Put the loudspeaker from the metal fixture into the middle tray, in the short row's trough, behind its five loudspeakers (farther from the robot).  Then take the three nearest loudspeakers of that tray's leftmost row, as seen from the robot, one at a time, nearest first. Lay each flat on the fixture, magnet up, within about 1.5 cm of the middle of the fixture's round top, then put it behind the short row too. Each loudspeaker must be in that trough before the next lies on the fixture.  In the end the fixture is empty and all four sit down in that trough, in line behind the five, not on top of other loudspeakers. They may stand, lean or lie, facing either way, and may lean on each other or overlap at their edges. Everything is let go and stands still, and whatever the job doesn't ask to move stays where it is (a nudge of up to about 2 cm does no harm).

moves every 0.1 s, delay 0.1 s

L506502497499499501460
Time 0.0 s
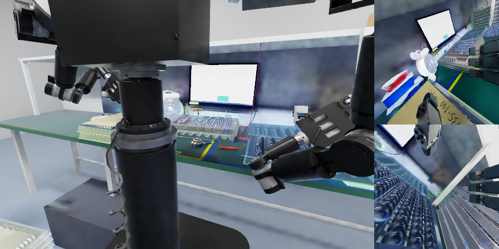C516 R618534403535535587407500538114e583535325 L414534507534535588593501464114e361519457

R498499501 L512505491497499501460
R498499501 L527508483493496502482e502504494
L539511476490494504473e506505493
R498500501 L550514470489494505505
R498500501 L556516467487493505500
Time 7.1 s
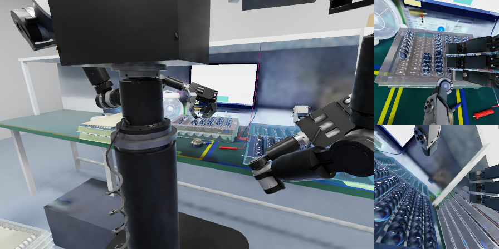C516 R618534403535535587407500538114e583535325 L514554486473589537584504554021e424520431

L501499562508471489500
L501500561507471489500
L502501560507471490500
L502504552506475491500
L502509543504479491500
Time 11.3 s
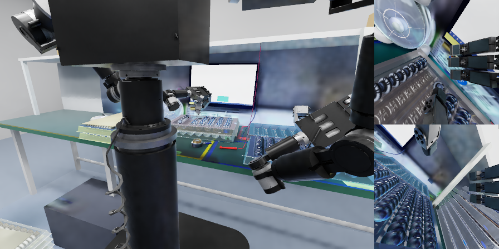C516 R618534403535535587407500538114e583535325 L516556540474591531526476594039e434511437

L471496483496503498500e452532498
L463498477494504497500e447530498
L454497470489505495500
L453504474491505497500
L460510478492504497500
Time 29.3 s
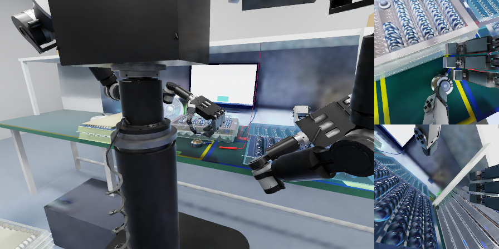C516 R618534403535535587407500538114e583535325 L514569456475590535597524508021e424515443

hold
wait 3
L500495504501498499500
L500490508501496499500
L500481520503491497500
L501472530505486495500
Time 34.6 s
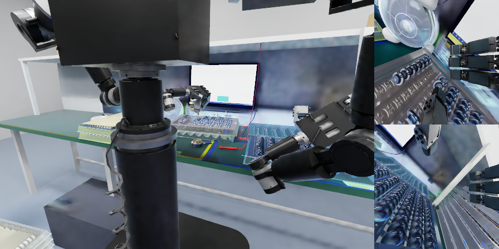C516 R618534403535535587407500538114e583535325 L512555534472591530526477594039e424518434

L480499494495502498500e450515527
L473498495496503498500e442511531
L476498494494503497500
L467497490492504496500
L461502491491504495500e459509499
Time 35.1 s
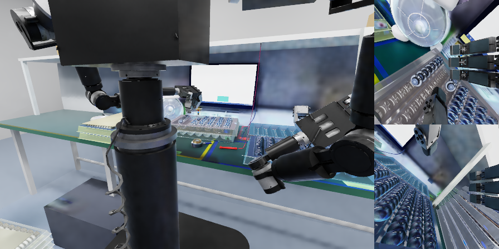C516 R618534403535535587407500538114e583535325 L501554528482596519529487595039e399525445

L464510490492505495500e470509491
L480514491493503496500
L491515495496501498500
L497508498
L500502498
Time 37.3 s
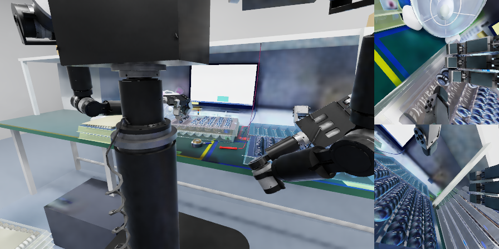C516 R618534403535535587407500538114e583535325 L487567523489599510533494594023e392530435

hold
L500500498
L499498496
L499498497
L499499500
L500499501
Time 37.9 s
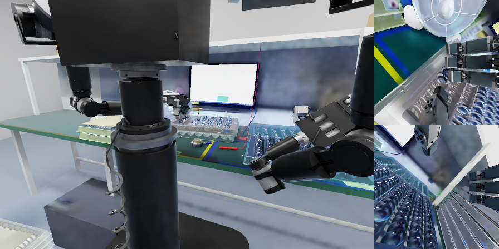C516 R618534403535535587407500538114e583535325 L487567522489599510533495594023e390531435

L500498501
L501497502
L501496502
L500493502
L500492502
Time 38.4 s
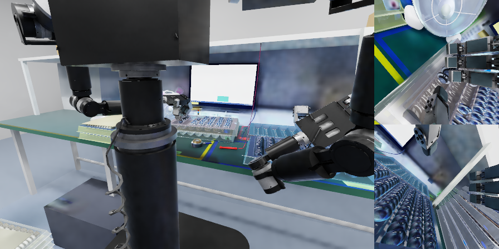C516 R618534403535535587407500538114e583535325 L487566521489599509534496594023e390531436

L500494501
hold
hold
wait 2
L502504508500500500495
L505508516500500500495
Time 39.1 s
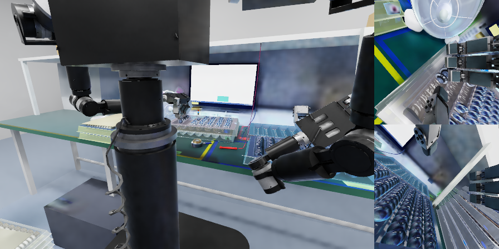C516 R618534403535535587407500538114e583535325 L487565522488599509534495594020e389530437

L505509509
L503508502
L501507499
L500507499
L500504499
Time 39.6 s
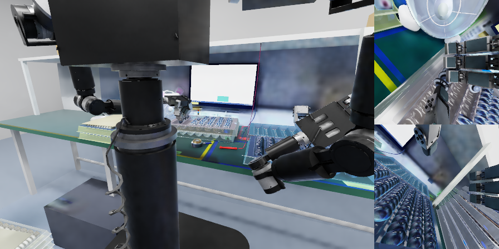C516 R618534403535535587407500538114e583535325 L488569526488599510533495594017e394529438

hold
hold
hold
L500500501500500500492
L500500501500500500492
hold
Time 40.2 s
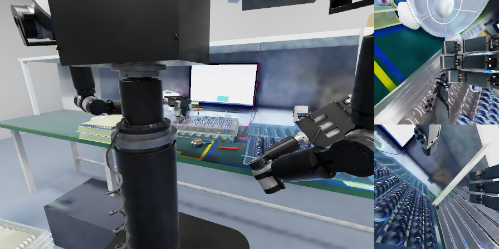C516 R618534403535535587407500538114e583535325 L488569526489599509533495594007e395529437

hold
L500496501
L500492501
L500483500
L500476500
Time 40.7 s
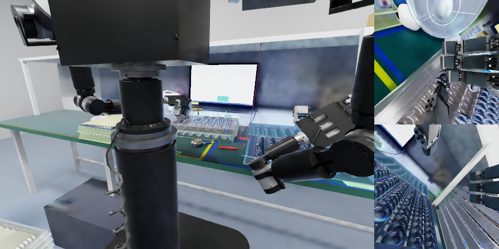C516 R618534403535535587407500538114e583535325 L488567526489599509533495594007e394529438

L499481501
L499487502
L499494501
L499498501
hold
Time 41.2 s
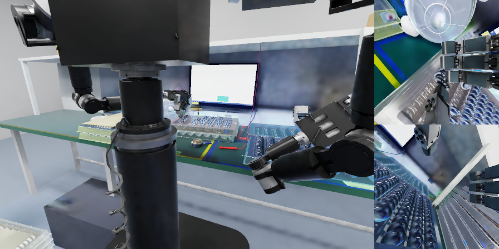C516 R618534403535535587407500538114e583535325 L488560526489599509533495594007e387528443

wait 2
L502497495500502501500
L504494489499504503500
L507490476498509508500
L509487466498514512500
L511493456498520517500
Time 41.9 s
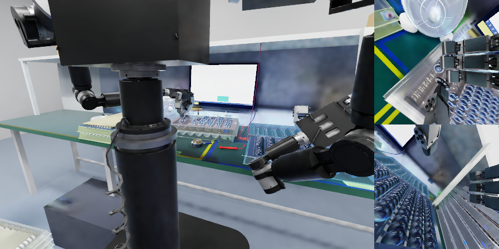C516 R618534403535535587407500538114e583535325 L491556517483598505542502591007e383524451

L515500447496522519500
L517502441495523518500
L518501440495524517500
L519501440494523518500e554484502
L520501439493523518500e562481496
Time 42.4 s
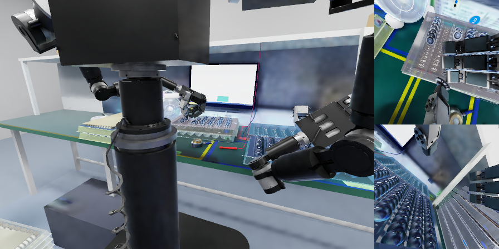C516 R618534403535535587407500538114e583535325 L500557488455589509570529565007e396515461

L520504441493522517500
L518507445494520515500
L516513454496518513500
L513519461496515511500
L509515474497509507500
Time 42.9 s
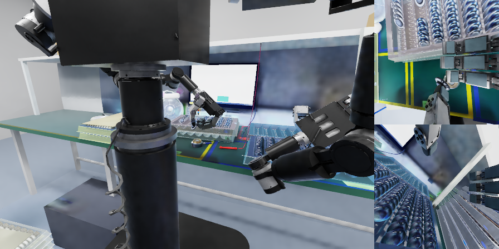C516 R618534403535535587407500538114e583535325 L510563460436575519576556532007e424504458

L505509485498505504500
L503504493499502502500
L501500498
L500500500
hold
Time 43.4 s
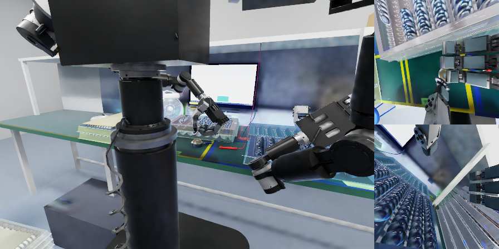C516 R618534403535535587407500538114e583535325 L511567454433571522574562525007e433499454

hold
L501509500
L501519500
L501520500
L501518499
L501509499
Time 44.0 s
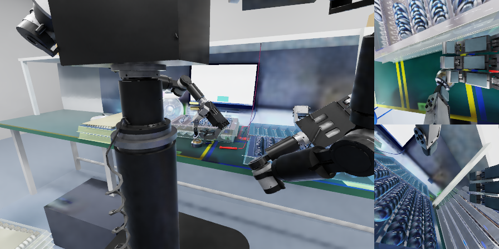C516 R618534403535535587407500538114e583535325 L512573455434571523575561526007e434499453

L500502499
hold
hold
L503499501501504492540
L506498502501508485540
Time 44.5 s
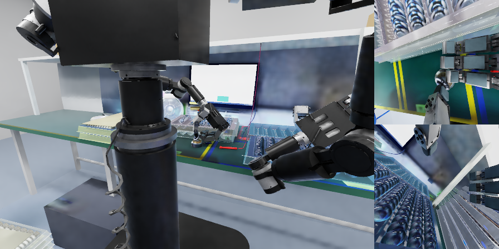C516 R618534403535535587407500538114e583535325 L513574455436573524577559525020e433500452

L501497503501511479515
L499492503501514473500
L495493501500510481500
L494493499499505490500
L497495500499503495500
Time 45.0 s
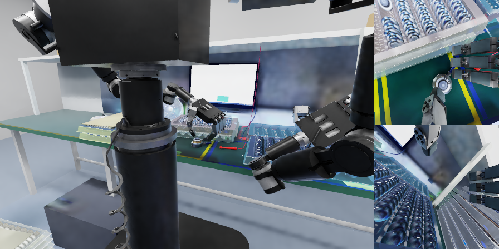C516 R618534403535535587407500538114e583535325 L513572456471589535596528510049e419512452

L499495499
L499498500
hold
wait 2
L497505501
L494510503
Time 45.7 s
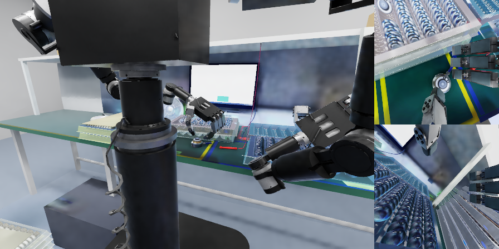C516 R618534403535535587407500538114e583535325 L513570456474590535597525507049e417514452

L497511502
L501511500
L504508500
L506506500
L506504500
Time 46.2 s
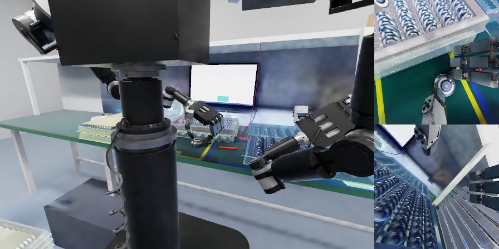C516 R618534403535535587407500538114e583535325 L512575457474590535597525507048e418514451

L505504499
L503502500
hold
hold
hold
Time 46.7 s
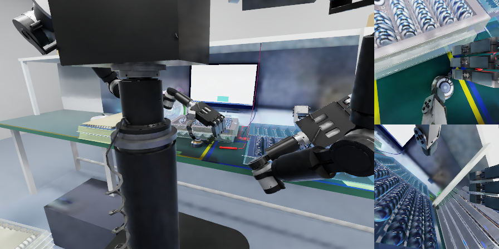C516 R618534403535535587407500538114e583535325 L514576457474590535597525507048e420512451

L501501500501500500473
L500502500500500500473
hold
hold
L500491500
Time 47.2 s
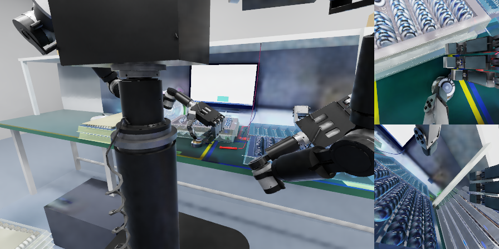C516 R618534403535535587407500538114e583535325 L514577458474590535597524508021e420512451

L500482500
L500479501
L500478500
L500487500
L500497501
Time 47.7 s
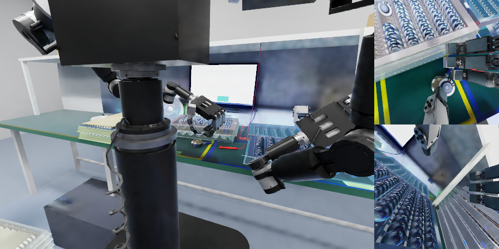C516 R618534403535535587407500538114e583535325 L515568457475590535597524508021e419512452

hold
hold
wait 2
L500494505501497499500
L500487510502495498500
L500476526504488496500
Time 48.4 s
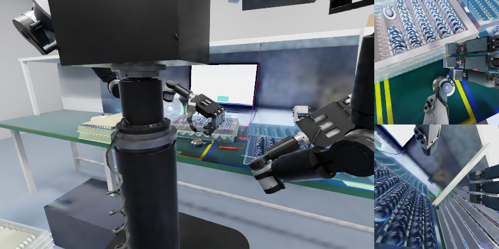C516 R618534403535535587407500538114e583535325 L515565459474590536597524510021e417513453

L500467539506481494500
L499476556508474492500
L499486566509469491500
L499494568510467490500
L499498569510467490500e493518473
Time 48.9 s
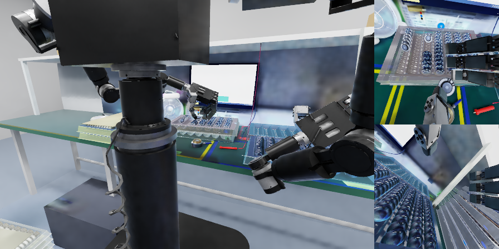C516 R618534403535535587407500538114e583535325 L514554485471589535584507553021e406518453

L498501568509467491500e506515467
L499500567509467490500
L499506559509471491500
L499514552508473492500
L500514534504482495500
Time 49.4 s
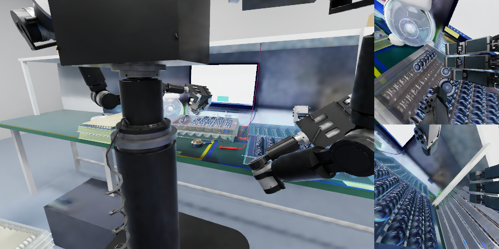C516 R618534403535535587407500538114e583535325 L512555520466588532539483590021e409524441

L501510520502490497500
L501503510502496498500
L500500503
hold
hold
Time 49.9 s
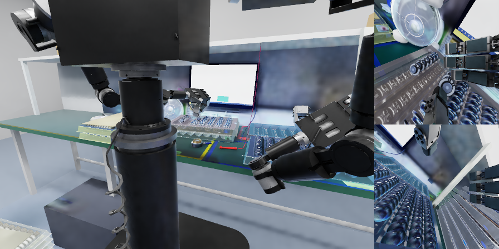C516 R618534403535535587407500538114e583535325 L512559527465588531527478594021e410521445

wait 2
L502507505
L504513510499499500500
L502513510
L501513505
L500508502
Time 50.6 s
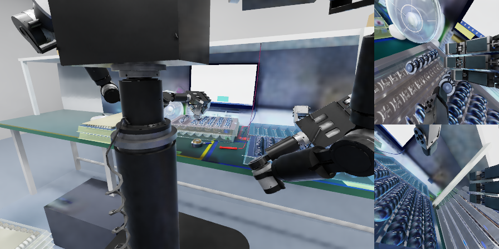C516 R618534403535535587407500538114e583535325 L513565529465589529526480594021e409517452

hold
hold
hold
hold
L500500500500500500519
L500500500500500500519
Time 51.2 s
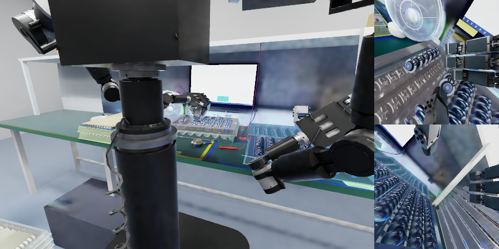C516 R618534403535535587407500538114e583535325 L513566530465589529526479594027e409516454

L500500500500500500506
hold
hold
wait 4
L500493500
L500485500
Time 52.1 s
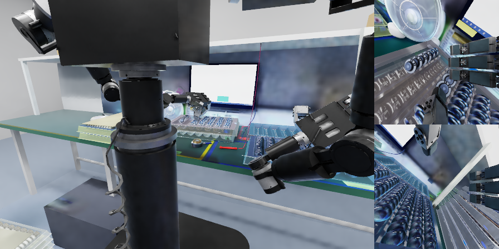C516 R618534403535535587407500538114e583535325 L513565530465589530526479594040e409517453

L494481498498501498500
L489476497496502497500
L471484498490504493500
L455492497485506487500
L456500499488505490500
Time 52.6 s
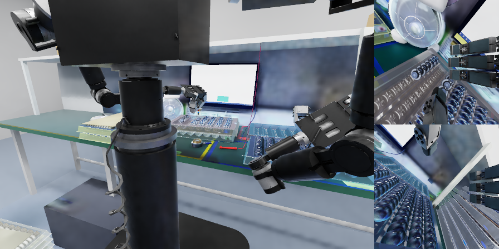C516 R618534403535535587407500538114e583535325 L505554530475594523528485595039e403523447

L473504500493503494500
L475505500493503493500
L481510498493503493500
L490516496494502495500
L497510497497501498500
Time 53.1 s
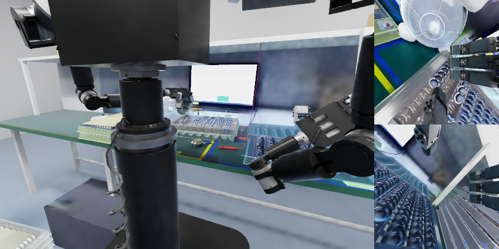C516 R618534403535535587407500538114e583535325 L489558530487599511532493594039e387525449

L500502498
hold
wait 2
L500513505500500500484
L500527509500500500484
L502525503
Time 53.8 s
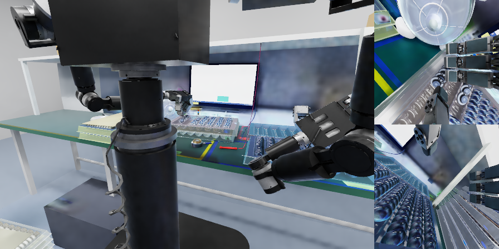C516 R618534403535535587407500538114e583535325 L489563531487599511533494594022e391527445

L502517499
L500508496
L499499494
L498497493
L498498492
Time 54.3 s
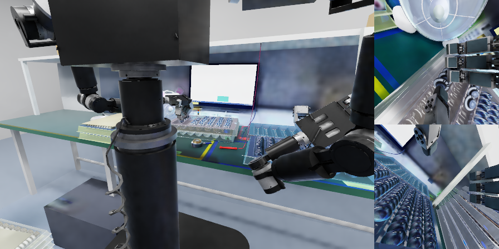C516 R618534403535535587407500538114e583535325 L489568531489599510532494594023e396528441

L497498493
L498498493
L499499496
hold
hold
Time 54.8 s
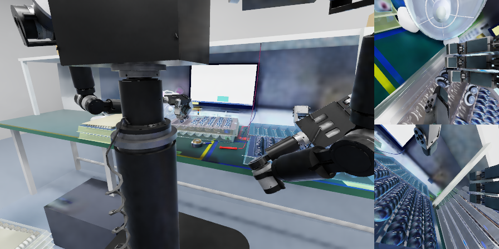C516 R618534403535535587407500538114e583535325 L488567528489599510533494594023e393529440

hold
L499499497
L498499494
L498500496
hold
hold
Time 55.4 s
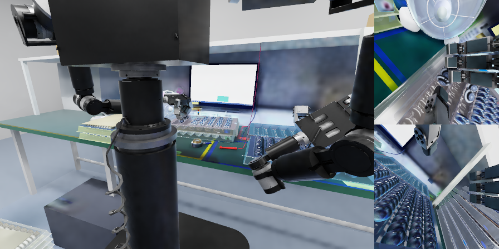C516 R618534403535535587407500538114e583535325 L488567526489599510533494594023e392529439

hold
L500499499
L499498497
L499498498
L500498500
L500497501
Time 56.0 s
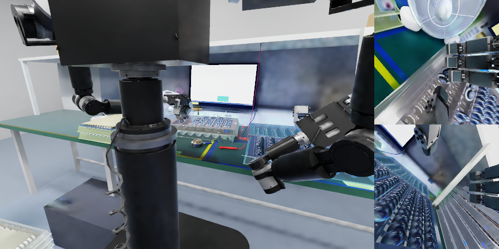C516 R618534403535535587407500538114e583535325 L488566525489599510533494594023e390529439

L500497501
L500496501
L500496501
L500494502
L501492503
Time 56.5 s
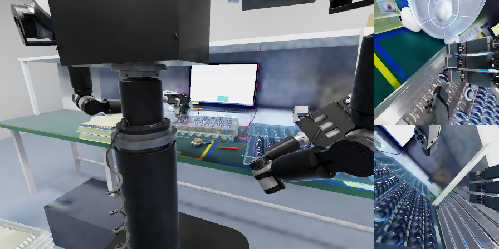C516 R618534403535535587407500538114e583535325 L487566525489599509533495594023e389529440

L501494503
L500498502
hold
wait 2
L504504507500500500495
L507509515500500500495
